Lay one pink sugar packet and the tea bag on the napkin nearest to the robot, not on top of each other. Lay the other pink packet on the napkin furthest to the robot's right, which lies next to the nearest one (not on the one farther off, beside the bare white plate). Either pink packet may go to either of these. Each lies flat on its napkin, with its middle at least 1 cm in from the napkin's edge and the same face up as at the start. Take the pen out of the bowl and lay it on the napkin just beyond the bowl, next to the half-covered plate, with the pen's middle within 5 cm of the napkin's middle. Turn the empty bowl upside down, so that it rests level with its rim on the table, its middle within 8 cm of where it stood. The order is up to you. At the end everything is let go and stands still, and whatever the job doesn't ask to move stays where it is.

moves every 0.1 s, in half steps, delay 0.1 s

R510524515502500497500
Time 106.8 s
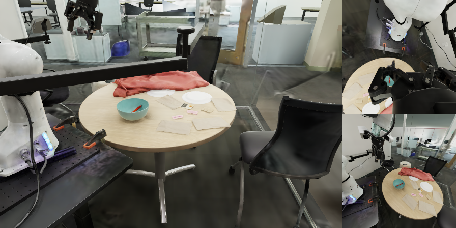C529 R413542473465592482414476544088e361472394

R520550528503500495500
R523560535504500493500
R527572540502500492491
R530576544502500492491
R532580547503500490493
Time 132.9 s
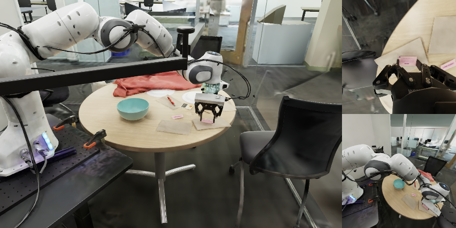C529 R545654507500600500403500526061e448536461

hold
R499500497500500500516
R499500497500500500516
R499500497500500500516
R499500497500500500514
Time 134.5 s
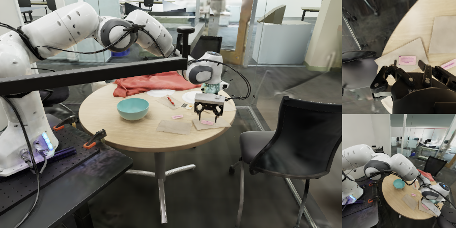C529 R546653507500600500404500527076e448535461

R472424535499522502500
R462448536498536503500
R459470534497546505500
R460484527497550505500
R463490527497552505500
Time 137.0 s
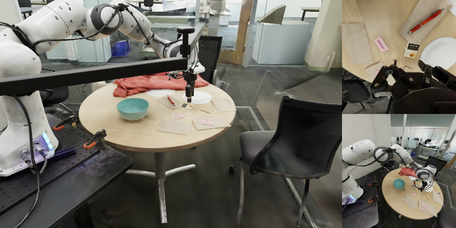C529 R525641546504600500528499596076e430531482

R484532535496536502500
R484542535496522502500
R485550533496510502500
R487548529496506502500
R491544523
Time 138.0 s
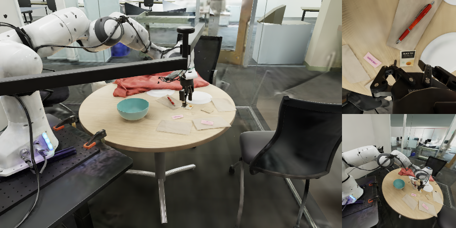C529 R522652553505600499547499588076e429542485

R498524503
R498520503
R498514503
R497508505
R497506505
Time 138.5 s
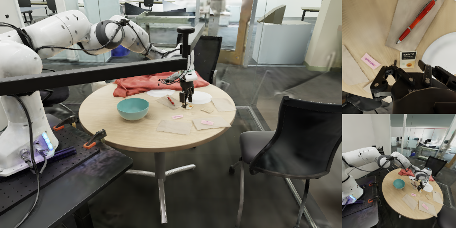C529 R522654553505600499547499588076e430545485

R495506504
R499504506
R502500508
R502498508
R501496505
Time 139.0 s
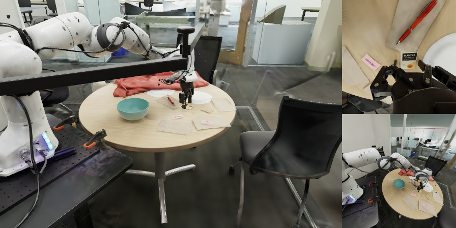C529 R521655553503600498547501588076e431547484

R501496503
hold
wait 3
R490502505502500504500
R484502511503500507500
R479504515503500507500
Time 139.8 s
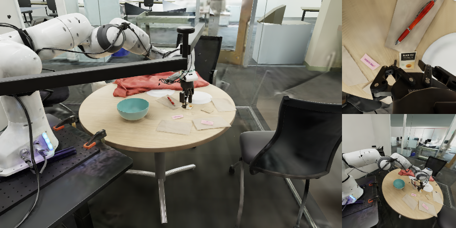C529 R521655553503600498547500588076e431548484

R485502514504500505500
R491506511
R494512506
R498514503
R498516503
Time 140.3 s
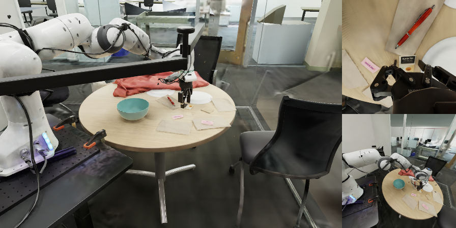C529 R519656555500600499547501588076e431549484

R500516504
R501514505
R503510507502500501488
R502506508502500501488
R501506505502500501473
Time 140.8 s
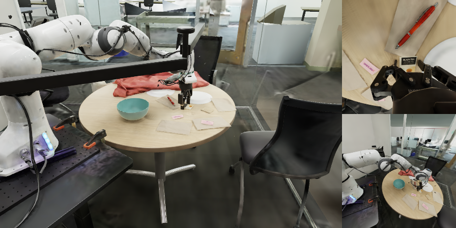C529 R519657555500600499547501588069e431550484

R497512501502500501483
R497512501500500500484
R497516498500500500492
R497516498500500500492
R497516498500500500492
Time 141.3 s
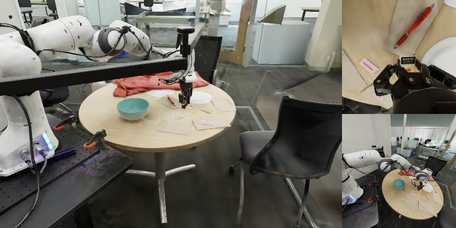C529 R520657555500600500547500588056e431550483

R497516498
R497516498
R497516498
R497516498
R497516498
R497516498
R497516498
R497516498
R497516498
R495478497
R495440497
R482414468
R478414466
R461398437
R446418416
R434436397
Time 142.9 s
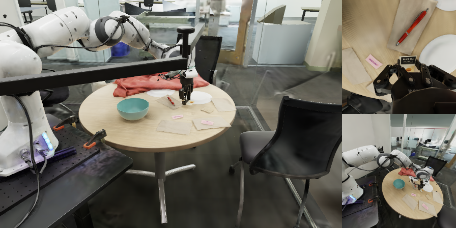C529 R520648553501600501549499587056e430539484

R425454385
R433464401
R433468401
R433468401
R431468393
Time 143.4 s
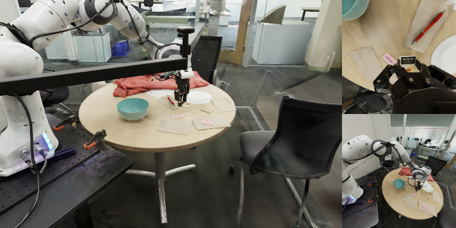C529 R513645539500600499549501587056e425521483

R440466410
R438464409
R437464406
R433466399
R441466416
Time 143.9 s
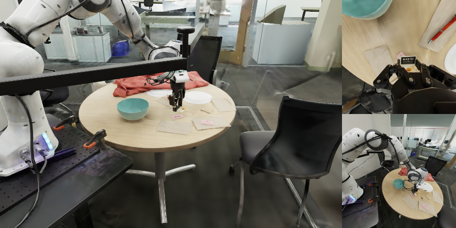C529 R506645525499600499549501587056e422510480

R440470413
R438472409503494499490
R435476402503494499490
R444476419
R451488431
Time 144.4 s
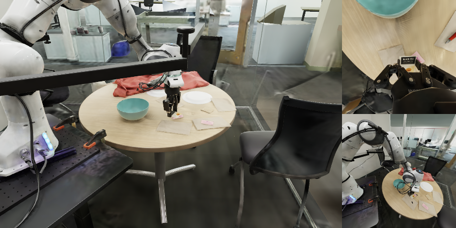C529 R499646511499600498549502587056e420503477

R458498442504496498490
R464506448504496498490
R466508456504496498490
R472498469504496498490
R478498478504494498490
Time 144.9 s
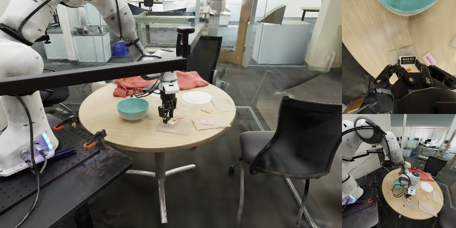C529 R494650503499600498549502587056e419501475

R483498485504494498490
R486502489504494498490
R488506488504496498490
R491508488
R494510487
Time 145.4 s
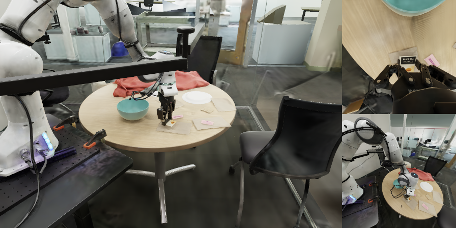C529 R493652502499600499549502587056e420501475

R496510488502494497490
R496504491502494497490
R498498492502494497490
R497494493502496497490
R499490495504496498490
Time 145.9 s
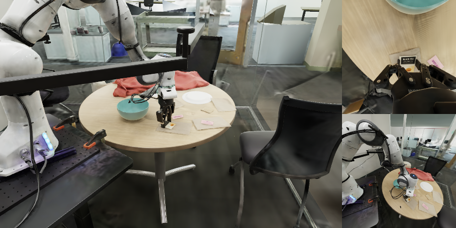C529 R492655501499600498549502587056e421503475

R499490495504496498490
R497490493
R495490492
R492490493
R490490497
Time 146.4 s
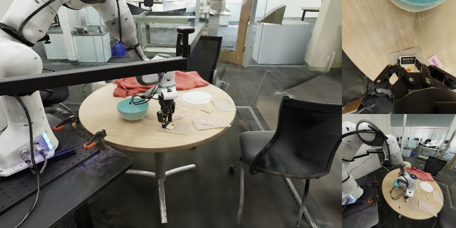C529 R493655501500600499547500588056e421503475

R491490499
R493490500
R497494501
hold
hold
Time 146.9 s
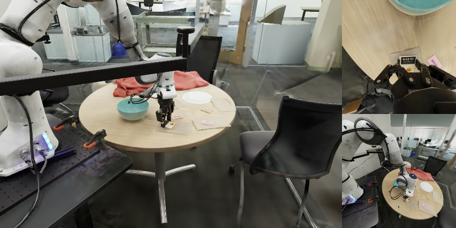C529 R492653500500600500547500588056e421501474

hold
hold
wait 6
R500504500498500499516
R500504500498500499516
R500504500498500499516
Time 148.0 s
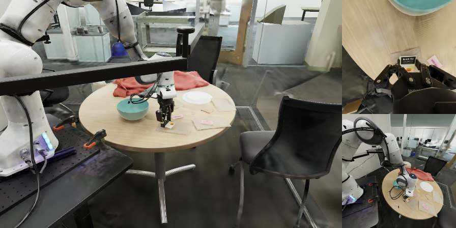C529 R492653500500600500547500588056e421501474

R503504499498500499514
R503502499498500499505
R502502501
hold
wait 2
R504500500
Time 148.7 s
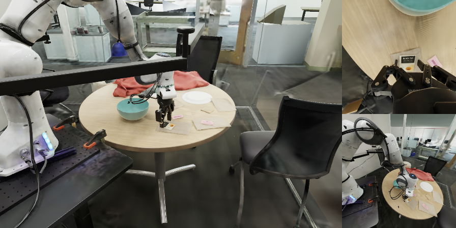C529 R491653500500600500547500588071e421501474

R505500499
R505500499
R508462502
R509426508
R513420524499488502500
R511426539501474505500
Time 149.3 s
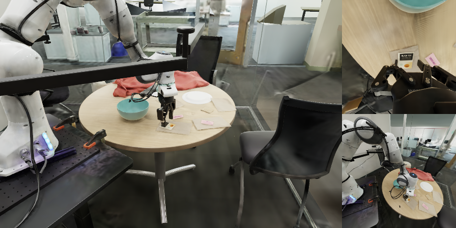C529 R494650501502600499546500589071e419500475

R513444545501462505500
R516464543501452505500
R521480543500446507494
R524488549500442507494
R529498553500442507493
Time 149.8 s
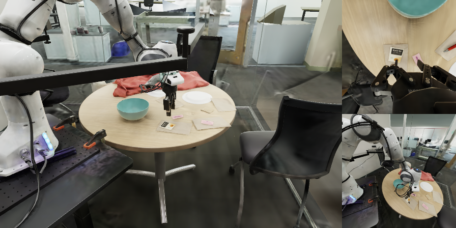C529 R498642510503600499524500597067e418498474

R532506552499440506500
R532514547499440506500
R530520544499440506500
R527532540501456505500
R526540534501470505500
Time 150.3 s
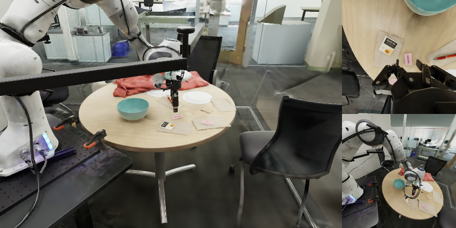C529 R504642519502600499489501599063e422503475

R522542530501480505500
R517534522500486507500
R511530516500490507500
R507524509501492505500
R504522505501494505500
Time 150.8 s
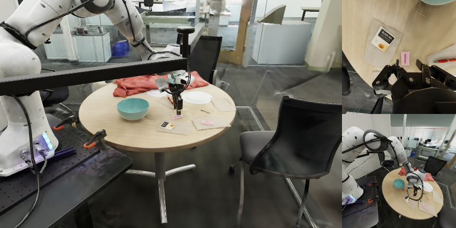C529 R507649524502600499480501598063e426511477

R502520504501494505500
R502518504502494504500
R502518504502496504500
R502516504502496504500
R502510504502496504500
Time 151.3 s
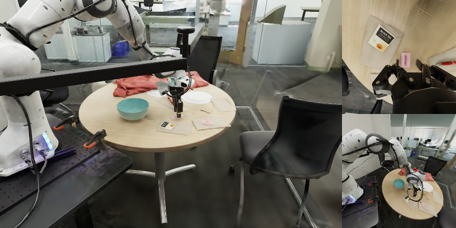C529 R507653524501600498479502598063e427514478

R504504505503496502500
R503500507503496502500
R501498505505496503500
R502498504505496503500
hold
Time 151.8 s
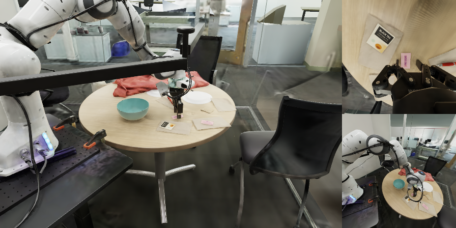C529 R507655524501600499478501598063e428515478

hold
hold
R496498502
R496498502
R496498502
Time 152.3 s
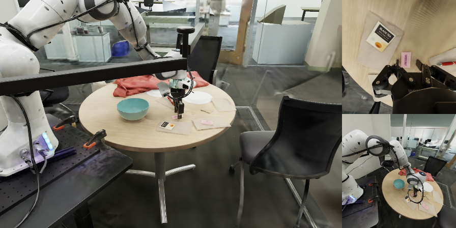C529 R507655524500600500477500597063e429515477

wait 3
R498496492498498499500
R497494486498494499500
R497500486
R497504486
R497508486
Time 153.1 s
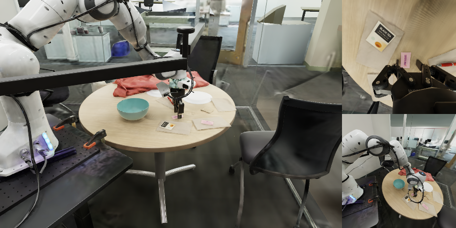C529 R507655524500600500475500597063e429515477

R496512488
R496514488
R497516489
R498518492500500500479
R500518493500500500479
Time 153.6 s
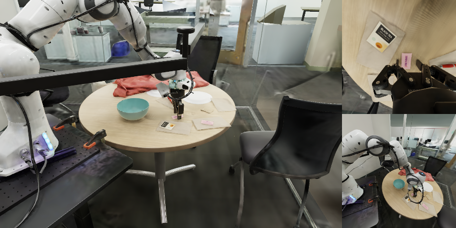C529 R507655524500600500474500597062e429515477

R500516493500500500464
R500514496500500500474
R500508493500500500484
R499510495500500500492
R497510493500500500492
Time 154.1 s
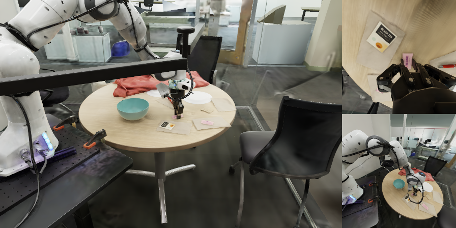C529 R507656523500600500474500597033e429515476

R497510493500500500492
R499510495
R497510493
R497510493
R499510495
R499510495
R497510493
R497510493
R497510493
R497510493
R498474492
R498436492
R502414473500494500490
R505394456500486500490
R502408443499472502490
R498426438498460503490
R493450435497452505490
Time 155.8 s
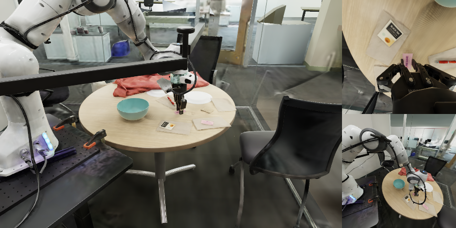C529 R510646519503600501465500594033e428508473

R489464440499450506490
R491474441499448506490
R497476440500448504490
R500478442500446504490
R501480447501446503490
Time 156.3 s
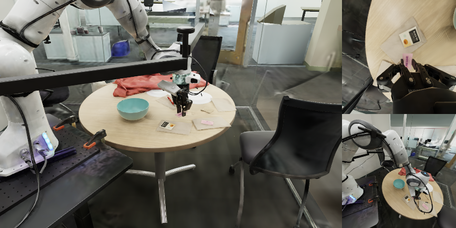C529 R512643507501600499437501577033e431503466

R502482454502448501490
R501484459502448501490
R499498462502462501490
R499508467500476500490
R499514471500486500490
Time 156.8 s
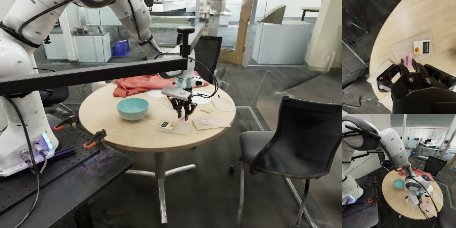C529 R513644498500600500416500554033e434502459

R501514479501492498490
R502516489
R504518498
R503518502
R505518503
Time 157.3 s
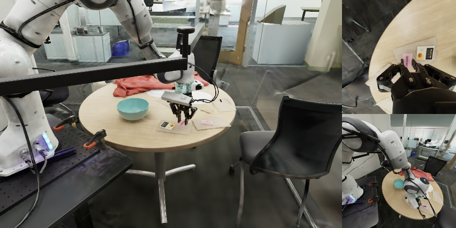C529 R513649494500600500414500550033e436503458

R505516503
R508516502
R510514503
R511508504
R511502504
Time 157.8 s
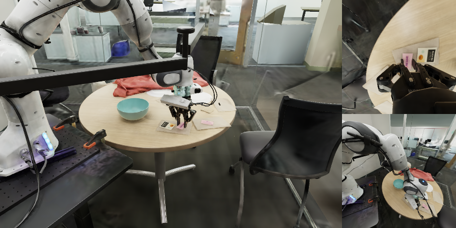C529 R512652494500600500413500550033e437505459

R513498506
R513496506
R513496506
R507500504
hold
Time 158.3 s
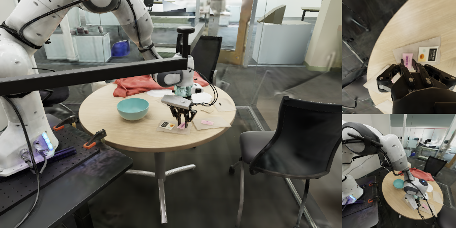C529 R513652495501600500414501550033e437505459

hold
hold
hold
hold
hold
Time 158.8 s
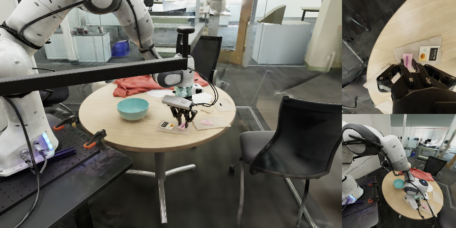C529 R514652495501600500414501550033e437506459

hold
hold
hold
R498498499499500502516
R500498500499500502516
R500498500500500500516
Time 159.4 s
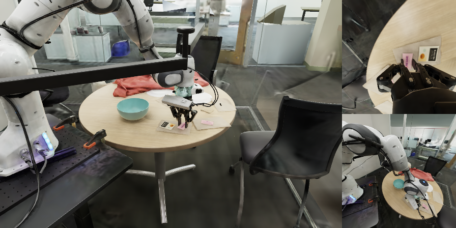C529 R513652495500600500413500550037e437506459

R500498500500500500507
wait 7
R497466501
R495434501
R470406515501496505500
R445388525504494509500
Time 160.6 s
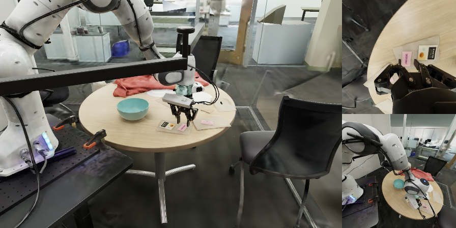C529 R514649496499600500413499550049e436504458

R418406535507488516500
R402428539509486520500
R398454537510484522500
R401470536510486522493
R404478536510486522493
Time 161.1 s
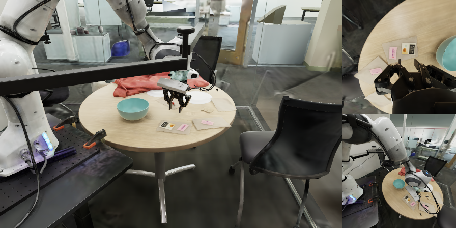C529 R502635504489599503410488543048e430495455

R408480536511486521495
R407478538513486522500
R410478537513486522500
R415478533511488521500
R424482529510490518500
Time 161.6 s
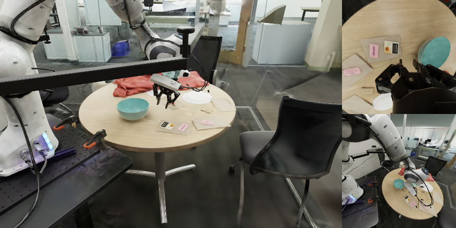C529 R486633512474596507409473533042e429493455

R435486522510492515500
R446490516509492512500
R455492513507494511500
R463498508505496508500
R471502506
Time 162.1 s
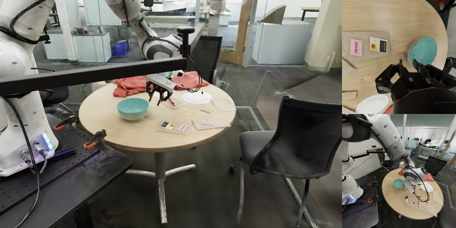C529 R475632517465593509410464526042e428492455

R475508503
R476510504
R478512505
R480514506
R485512505
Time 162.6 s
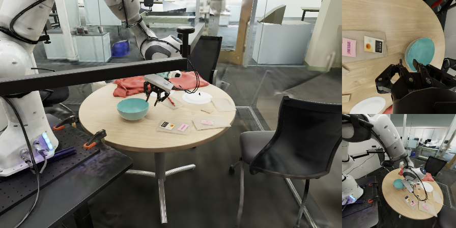C529 R472632518463593509411462525042e428492455

R491510504
R495510504
R497508505
R498506503
R498504503
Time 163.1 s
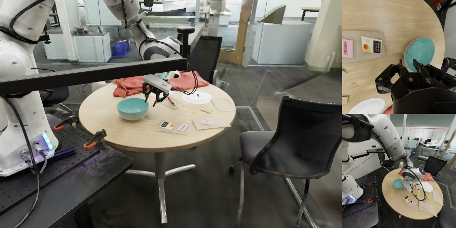C529 R471633518463592510411462525042e428492455

hold
hold
hold
hold
hold
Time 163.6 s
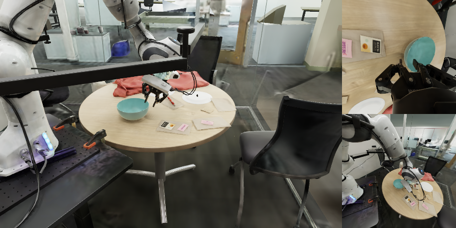C529 R471634519464593510411462525042e428492455

R489526503
R479550508
R469568512
R475562511
R479558511
R487550511
